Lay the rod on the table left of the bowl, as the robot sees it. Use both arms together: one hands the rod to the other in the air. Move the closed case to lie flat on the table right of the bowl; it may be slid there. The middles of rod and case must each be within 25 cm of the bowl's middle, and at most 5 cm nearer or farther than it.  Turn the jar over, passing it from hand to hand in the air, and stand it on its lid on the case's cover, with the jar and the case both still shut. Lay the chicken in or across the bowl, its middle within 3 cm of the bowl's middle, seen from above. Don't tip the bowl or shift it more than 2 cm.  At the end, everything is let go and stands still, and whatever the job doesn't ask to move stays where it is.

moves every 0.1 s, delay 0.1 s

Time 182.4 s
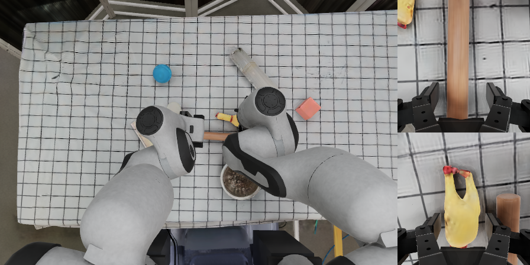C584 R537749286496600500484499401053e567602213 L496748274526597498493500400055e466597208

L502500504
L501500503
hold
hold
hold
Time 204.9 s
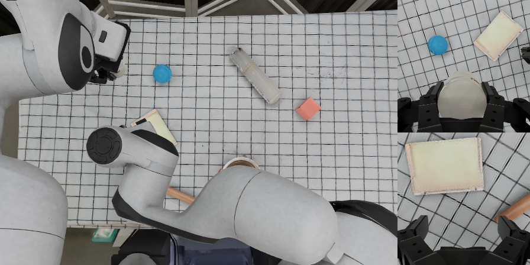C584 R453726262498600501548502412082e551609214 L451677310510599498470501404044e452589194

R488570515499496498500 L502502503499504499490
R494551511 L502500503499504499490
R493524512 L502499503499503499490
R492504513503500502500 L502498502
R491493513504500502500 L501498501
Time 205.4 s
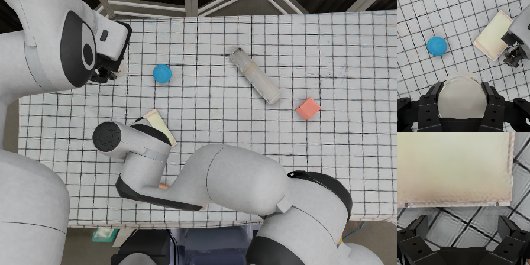C584 R451751263502600496553496415082e542626224 L451677311510599497468500405044e452589196

R491490513504500502500 L499499500
R492491511504499502500
R494493510503500501500
R496494508
R497496505 L502500500
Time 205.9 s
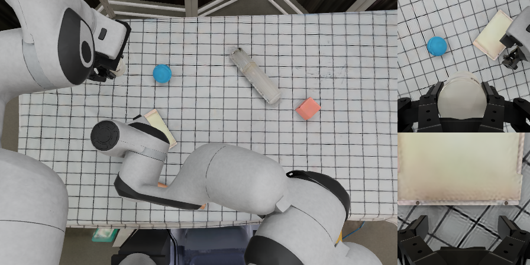C584 R449749266501600499553499416082e542627224 L451677311511599496467500406044e452590196

R499498502 L502500500
L502500500
hold
hold
hold
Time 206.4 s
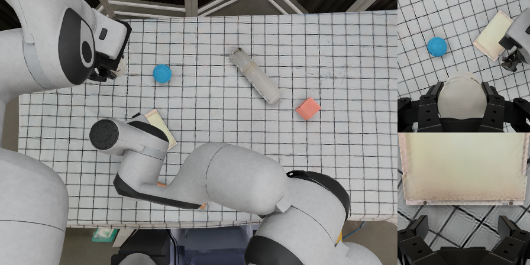C584 R449749267500600500553500415082e542627224 L451677311511599496467500406044e452590196

hold
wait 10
R500503500
R499505501
R499505501
R497506502
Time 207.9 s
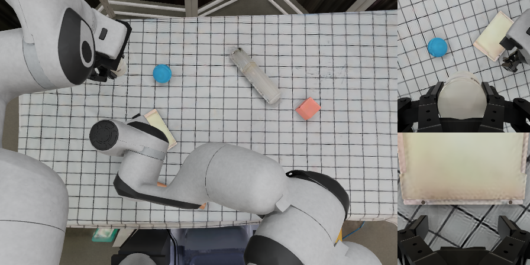C584 R449749266501600499553499415082e542627224 L451677311511599496467500406044e452590196

R496507504
R495506505
R494507506
R494508507
R494507506
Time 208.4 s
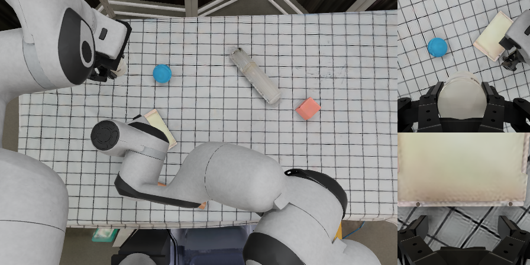C584 R449751266501600499553498415082e542628225 L451677311511599496467500406044e452590196

R494508506
R494509506
R494508507
R494510507
R494513506
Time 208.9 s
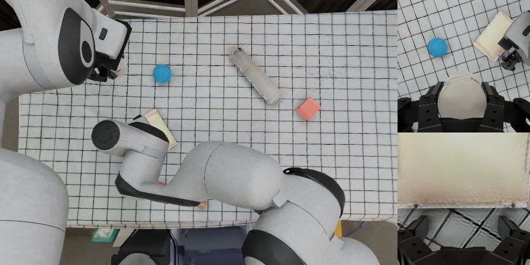C584 R449753266501600498553498415082e541629225 L451677311511599496467500406044e452590196

R494513506
R500500500500500500500
hold
R500499500
R501499499
R501498499
R501498499
R503497501
R505495504
R507494506501500501500
R509493509
R513493512502502501500
R517493515501505501500
R523494520501509501500
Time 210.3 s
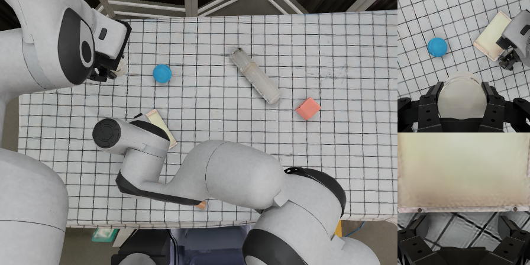C584 R450753267501600499552498415082e542629225 L451677311511599496467500406044e452590196

R528493522501513501500
R534493524501517501500
R538493524501519501500
R541493523501519501500
R542493521501519501500
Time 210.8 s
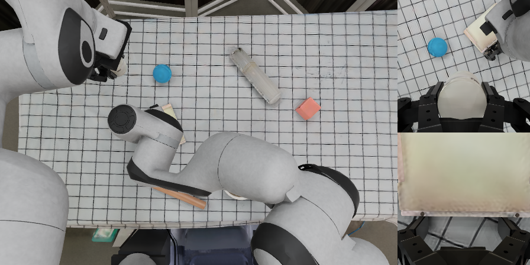C584 R458753276501600499539499408082e546628227 L452677311511599496467500406044e452590196

R543492517501518501500
R545493516501518501500
R546493513501517501500
R547493511500517501500
R549493509500516501500
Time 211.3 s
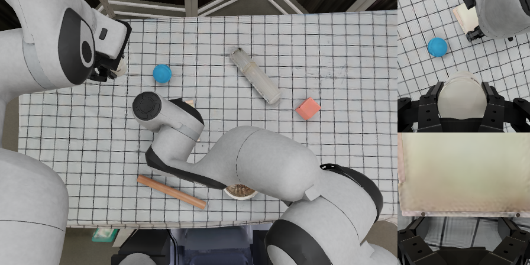C584 R474753284501600499516499401082e552624227 L451677311511599496467500406044e452590196

R550493507501515501500
R550493505501514501500
R500500500500500500500
R500500500500500500500
R487500498
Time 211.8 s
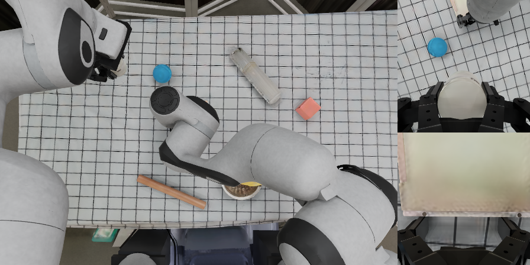C584 R482753286501600499505499400082e556621227 L451677311511599496467500406044e452590196

R488500499
R491500501
R495500504
R497500506
R498500507
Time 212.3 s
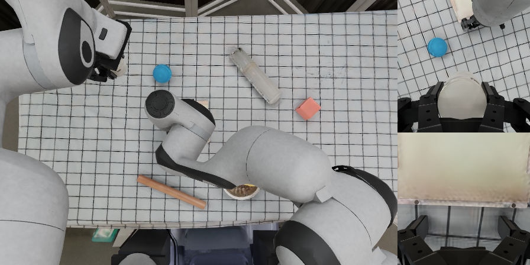C584 R479753284501600499507499400082e555622227 L451677311511599496467500406044e452590196

R498500506
R499501503
hold
hold
hold
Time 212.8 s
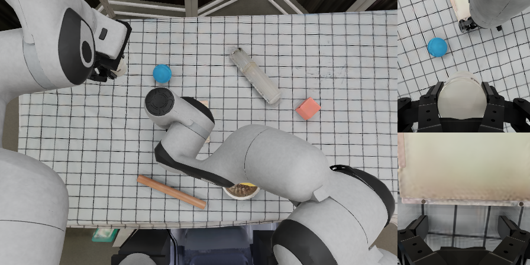C584 R479753286501600500506499400082e554622227 L451677311511599496467500406044e452590196

hold
hold
hold
R498496499
R496491498
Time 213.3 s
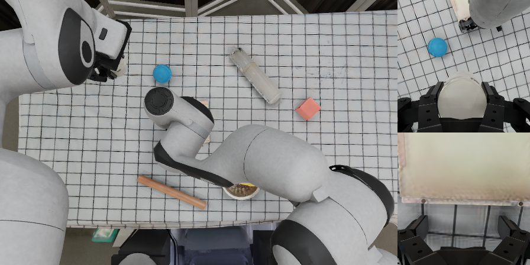C584 R479753286501600499507499400082e554622227 L451677311511599496467500406044e452590196

R494487498501501501500
R493484498
R496485499
R499486499
R502489499
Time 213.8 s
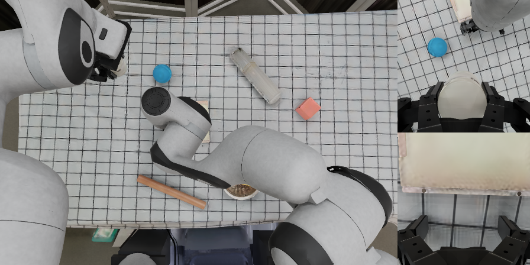C584 R476751286500600499507499400082e553622226 L451677311511599496467500406044e452590196

R503490498
R503491498
R503491498
R503492498
R503494497
R503497497
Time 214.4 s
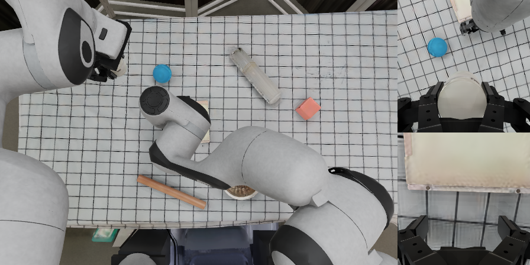C584 R476749286500600500507500400082e553621226 L451677311511599496467500406044e452590196

R504500496
R503501497
R503501498
hold
hold
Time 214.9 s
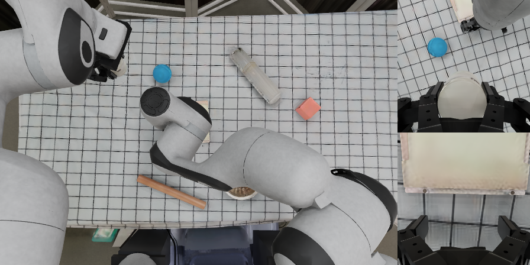C584 R477749285501600499506499400082e554620225 L451677311511599496467500406044e452590196

R498500501
R498500501
R498500501
R498501502
R499501502
R499501502
R499501502
R499501502
R499501502
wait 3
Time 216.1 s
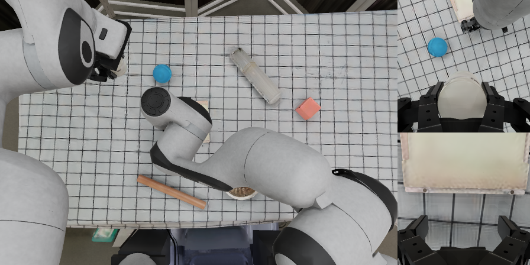C584 R477748285500600500506500400082e554620225 L451677311511599496467500406044e452590196

R502503501
R505505501
R505505501
R504507501
R502509502
R501509502
R499511502
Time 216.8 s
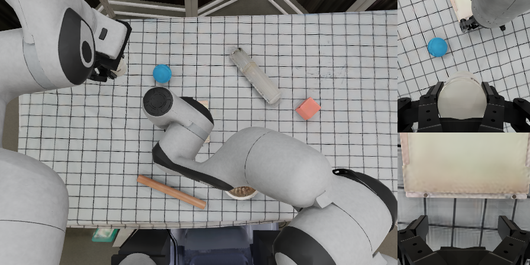C584 R478749286500600500505500400082e554620225 L451677311511599496467500406044e452590196

R500500500
R500500500
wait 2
R500502501500500500500
R500505501
R500505501
R500508501
R500511501
R499511501
R499513501
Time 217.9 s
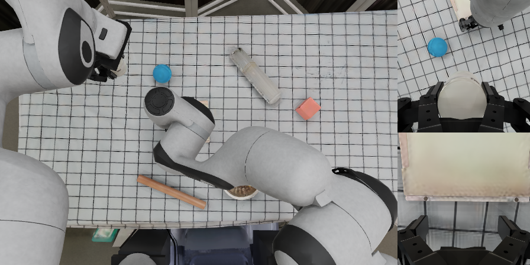C584 R479750286500600500505500400082e554620226 L451677311511599496467500406044e452590196

R498514501
R498513501
R497514501
R497514501
R497512502
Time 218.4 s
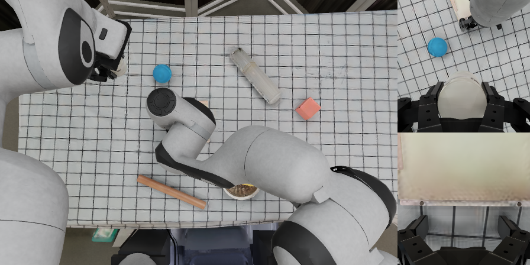C584 R479753286500600499505499400082e554621226 L451677311511599496467500406044e452590196

R500500500
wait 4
R503499499
R506498499
R509497498
R512495498
R518495499500502499500
R523494501500503499500
R531495502500506500500
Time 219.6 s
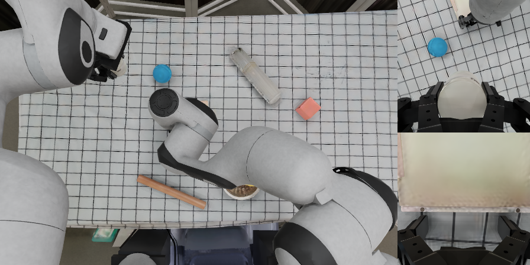C584 R482753286500600500504500400082e555620226 L451677311511599496467500406044e452590196

R538496502500509500500
R544496501499511500500
R547496499499512500500
R547496497499512501500
R547496495499512501500
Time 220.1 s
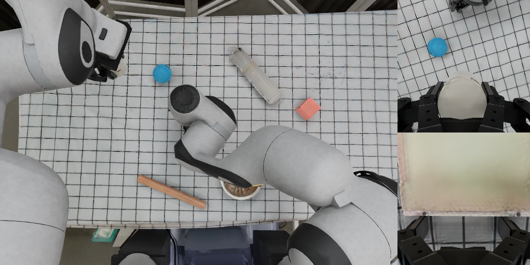C584 R494752288501600501495501400082e560617225 L451677311511599496467500406044e452590196

R546496492499512501500
R546495491499512500500
R545495490499512500500
R545495490499512500500
R545495489499513501500
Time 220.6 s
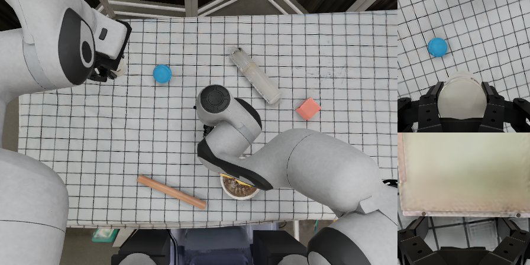C584 R512752288501600501480501402082e567611222 L451677311511599496467500406044e452590196

R545495488499514501500
R544495487499514501500 L510503497500501495490
R544495486499514500500 L521506495500501491490
R543495484499515500500 L544512489499503480490
R542495483500516500500 L561517484499505472490
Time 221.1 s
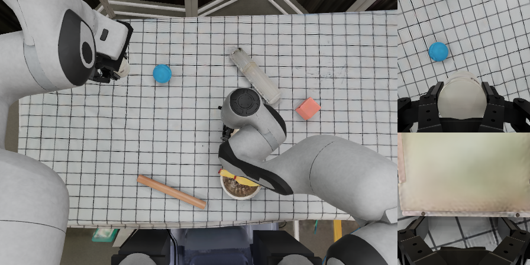C584 R529752286501600500465500406082e572607219 L455678310517599496468501405044e452589196

R542495482500516501500 L575521480499506466490
R542495481500517501500 L580523478500506463490
R541496480499518501500 L582524477501506462490
R541496479499518501500 L581524478501506461490
R540496477499518500500 L581524480501506461490
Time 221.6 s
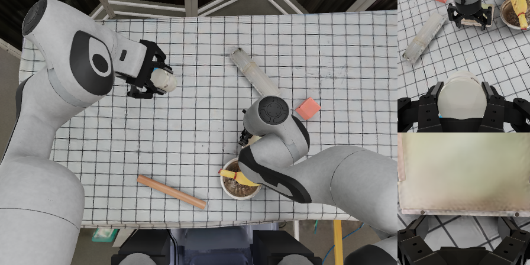C584 R545752281500600500447500415082e576602214 L484686302557582492467514407044e453590196

R539496476500518500500 L581524482501506461490
R537495474500518500500 L582523482501507460490
R536495472500517501500 L583520482500507459490
R535495470500516501500 L583518484500507457490
R534495468500515501500 L583517486501507456490
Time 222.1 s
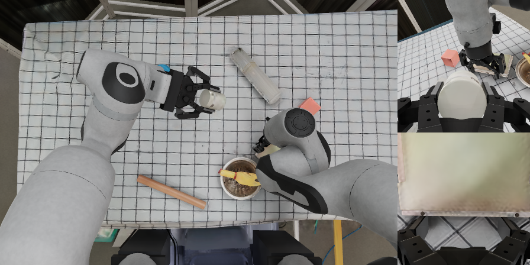C584 R560752273501600500430500428082e580598209 L516696292588546487472527408044e454595205

R533495466500513500500 L580516489501506457490
R531496465500512500500 L578514492502505457490
R528496466500510500500 L563508500502504463490
R526496468500509500500 L549503507502502468490
R520496473500508500500 L528496514502501477490
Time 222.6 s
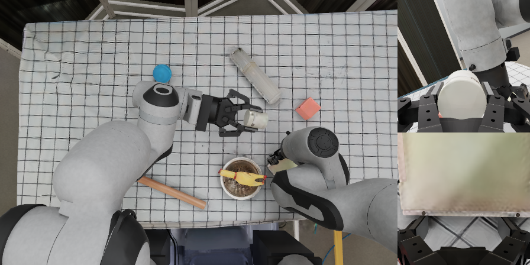C584 R572752262501600500421500439082e582595204 L545705280598505479479536409044e457608222

R516495479500506500500 L513491518503499484490
R509496487500504501500 L504486520503499489490
R504496493 L501484518503499491490
R502497497 L500483516503499491490
R500498499 L501485514503499491490
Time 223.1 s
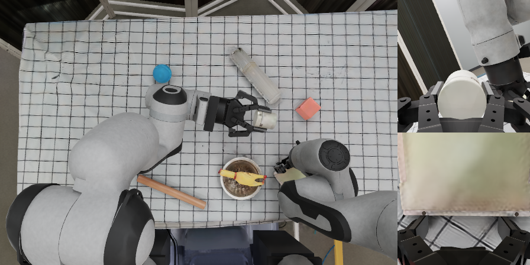C584 R577752255501600500417501444082e583593200 L550707281597495478482538409044e457616228

R499498499 L501490511502499493490
R499498499 L501496508501499495490
R500498499 L501500504
hold
hold
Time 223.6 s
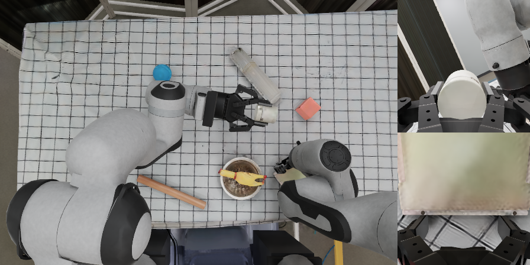C584 R577751255500600500417500445082e584593200 L550704285597489479485541410044e456618230

hold
L500498499
L499498499
L499499499
L499499498
L499499498
L499499498
L499499498
L499499498
L499499498
L499499498
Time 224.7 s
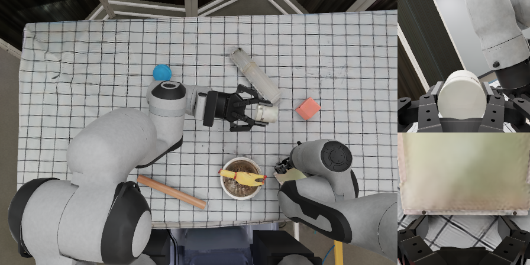C584 R577751255500600500417500444082e584592199 L550704285597488479486541410044e456618230

L499500498
hold
hold
hold
hold
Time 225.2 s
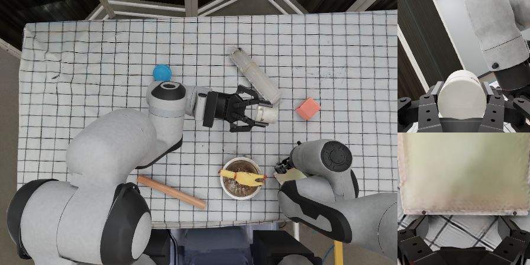C584 R577751255500600500417500444082e584592199 L550703284597488479485541410044e456618230

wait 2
R496494505
R493488510
R494469511
R497452511
R500431512501501504500
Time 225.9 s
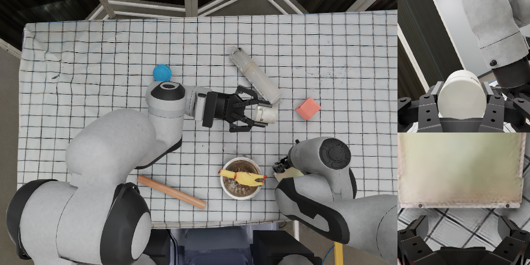C584 R574748256499600499417498445082e582591195 L550703284597488479485541410044e456618230

R502417512501501509500
R501421516502503520500
R500431520502504530500
R499449524502505536500
R501464527502505539500
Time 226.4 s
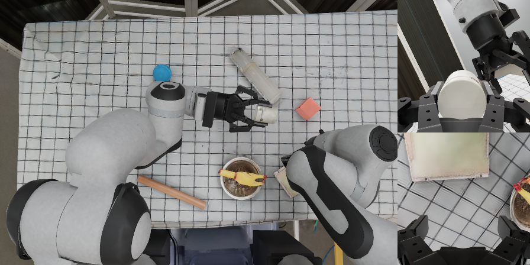C584 R573724259481598498416483448082e575584174 L550703284597488479485541410044e456618230

R501476530501506540500
R501483532500506541500
R501489534499506541500
R501493535499506542500
R501496536499506542500
